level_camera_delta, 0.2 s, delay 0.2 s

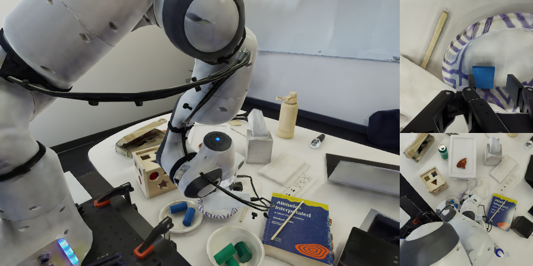R 69 579 646, 9 91 40, -100 10 0, 43. Camera 622, -1 44 90, 100 2 0

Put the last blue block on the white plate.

R504523506501500499499
